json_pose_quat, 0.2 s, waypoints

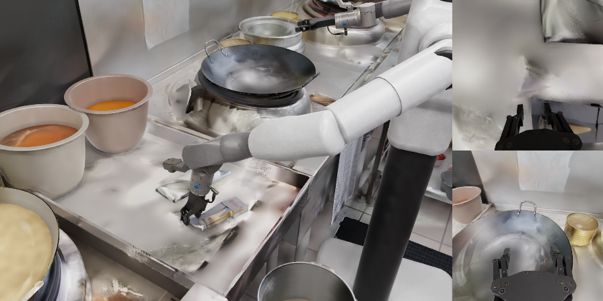R 489 -480 346, 95 18 -24, 18 -98 -2, 70. L 526 365 33, 25 -9 -96, -33 -94 0, 36. Camera 69 1132 875, 34 -75 -56, -91 -42 0
{"right": {"position": [0.489, -0.480, 0.346], "rotation": [0.063, -0.785, -0.064, -0.612], "gripper": 0.070}, "left": {"position": [0.526, 0.365, 0.033], "rotation": [0.021, 0.977, -0.165, 0.131], "gripper": 0.036}}

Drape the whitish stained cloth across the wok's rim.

{"right": {"gripper": 0.071}, "left": {"position": [0.526, 0.365, 0.026], "rotation": [0.021, 0.978, -0.166, 0.129], "gripper": 0.035}}
